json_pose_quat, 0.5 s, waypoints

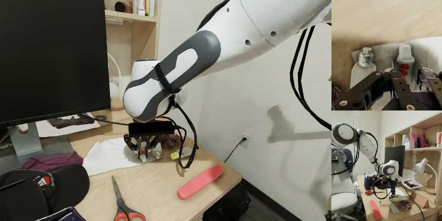R 689 77 15, 0 0 -100, 50 87 0, 24. Camera 314 406 440, 59 -68 -43, -73 -68 9
{"arm": {"position": [0.689, 0.077, 0.015], "rotation": [0.002, -0.259, -0.966, -0.001], "gripper": 0.024}}

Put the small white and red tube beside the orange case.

{"arm": {"position": [0.668, 0.065, 0.066], "rotation": [0.001, -0.339, -0.941, -0.002], "gripper": 0.000}}
